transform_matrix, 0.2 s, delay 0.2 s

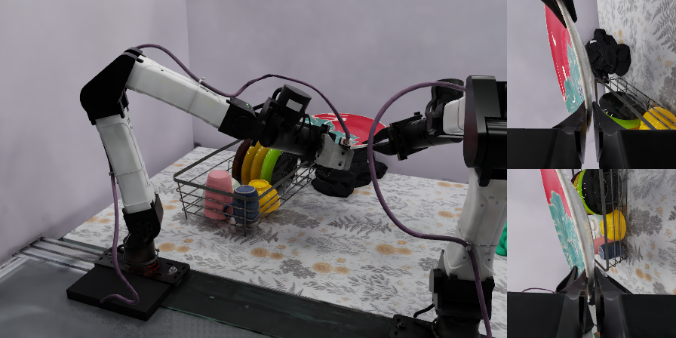R 322 -100 237, 54 74 -39, -18 -35 -92, 7. L 280 6 235, 81 -46 -36, -34 13 -93, 6. Camera -684 -224 579, 86 35 -38, 37 -93 0
right matrix: 0.822 -0.179 0.540 0.322 -0.566 -0.354 0.744 -0.100 0.058 -0.918 -0.392 0.237; gripper: 0.007
left matrix: -0.474 -0.344 0.811 0.280 -0.879 0.128 -0.460 0.006 0.054 -0.930 -0.363 0.235; gripper: 0.006

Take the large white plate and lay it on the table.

right matrix: 0.823 -0.170 0.541 0.322 -0.564 -0.350 0.748 -0.099 0.062 -0.921 -0.384 0.239; gripper: 0.000
left matrix: -0.474 -0.351 0.807 0.280 -0.879 0.138 -0.456 0.006 0.049 -0.926 -0.374 0.234; gripper: 0.022
